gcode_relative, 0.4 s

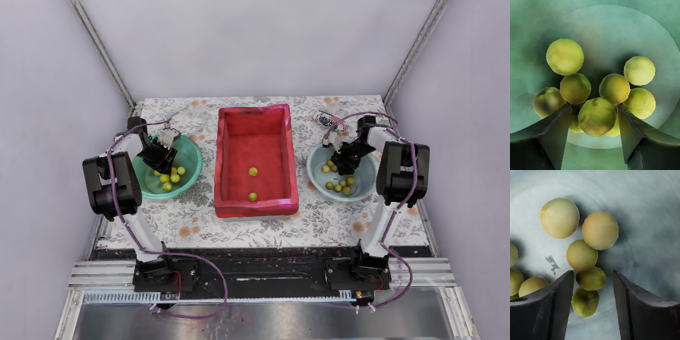R 382 -317 26, 16 39 -91, 91 -41 -2, 44. L 382 363 47, 33 -25 -91, -59 -81 1, 50. Camera -167 17 956, 50 0 -86, -1 -100 -1

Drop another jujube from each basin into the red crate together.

T1 G91 G1 X0.4 Y-0.2 Z-0.6 A0.2 B-0.1 C-0.3 S40.4
T2 G91 G1 X2.8 Y0.0 Z0.4 A0.1 B-0.9 C-0.2 S48.3
